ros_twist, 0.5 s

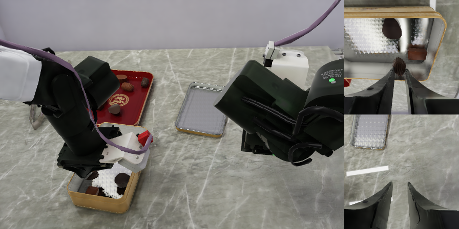R 214 -139 138, 81 -12 -58, -15 -99 1, 27. L 204 186 54, 3 -18 -98, -98 19 -7, 21. Camera -138 12 516, 73 2 -68, 0 -100 -2

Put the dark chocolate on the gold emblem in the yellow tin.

right_twist: {linear: {x: 0.000, y: 0.000, z: 0.000}, angular: {x: 0.00, y: 0.00, z: 0.00}}
right_gripper: {position: 0.026}
left_twist: {linear: {x: -0.001, y: -0.001, z: -0.025}, angular: {x: 0.06, y: 0.10, z: 0.00}}
left_gripper: {position: 0.034}
